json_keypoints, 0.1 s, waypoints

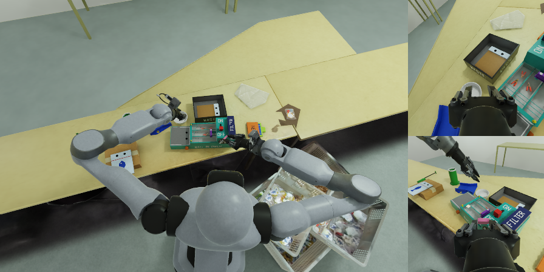R 449 -43 199, 48 65 -58, 80 -60 -1, 30. L 614 214 175, 56 -22 -79, -59 -79 -20, 42. Camera -95 41 1249, 46 3 -89, 6 -100 0
{"right": {"points": [391.0, -121.0, 269.4, 428.7, -27.7, 199.5, 468.5, -57.3, 199.0]}, "left": {"points": [546.3, 240.7, 269.9, 596.0, 189.6, 168.5, 632.2, 238.1, 180.6]}}

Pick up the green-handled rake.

{"right": {"points": [391.5, -120.9, 269.8, 440.6, -36.5, 199.3, 456.7, -48.4, 199.2]}, "left": {"points": [475.9, 342.7, 273.7, 544.3, 291.0, 184.3, 562.1, 349.8, 185.1]}}
